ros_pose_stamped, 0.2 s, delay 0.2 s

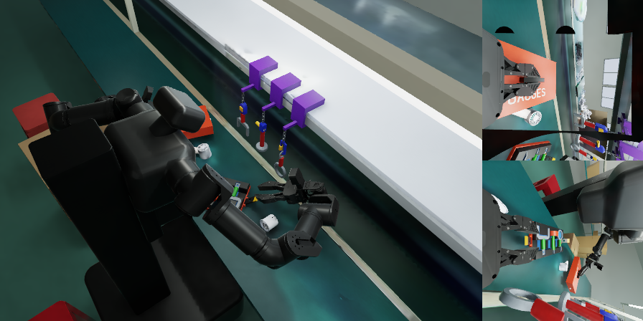R 307 -126 106, -54 73 -43, 80 60 0, 39. L 256 436 122, 84 -30 -46, -31 -95 5, 14. Camera -234 -789 1292, 37 54 -76, 82 -57 -1
right_pose: {position: {x: 0.3068, y: -0.1260, z: 0.1063}, orientation: {x: -0.378, y: -0.755, z: -0.241, w: 0.478}}
right_gripper: {position: 0.0388}
left_pose: {position: {x: 0.2563, y: 0.4361, z: 0.1218}, orientation: {x: 0.844, y: -0.123, z: 0.511, w: 0.102}}
left_gripper: {position: 0.0142}

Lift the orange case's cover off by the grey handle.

right_pose: {position: {x: 0.3068, y: -0.1258, z: 0.1064}, orientation: {x: -0.379, y: -0.754, z: -0.241, w: 0.479}}
right_gripper: {position: 0.0395}
left_pose: {position: {x: 0.2655, y: 0.4802, z: 0.0823}, orientation: {x: 0.852, y: -0.073, z: 0.517, w: 0.044}}
left_gripper: {position: 0.0000}
